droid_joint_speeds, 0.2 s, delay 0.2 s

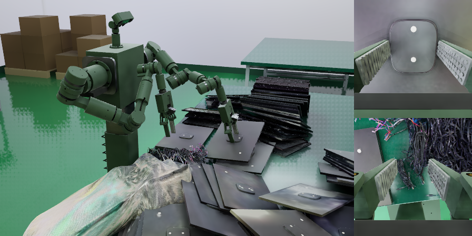R joints 149 -119 27 88 40 -130 -83, 316 -48 153, 20 -3 -98, -14 -99 0, 47. L joints -148 -120 136 -32 -6 90 -43, 615 147 92, 27 20 -94, -7 -97 -23, 71. Camera 944 -1676 871, -32 88 -34, 94 34 0

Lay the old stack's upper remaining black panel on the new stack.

[0.00, 0.00, 0.00, 0.00, 0.00, 0.00, 0.00, 0.42, -0.09, 0.20, 0.05, -0.24, -0.08, 0.42, 0.03, 0.35]
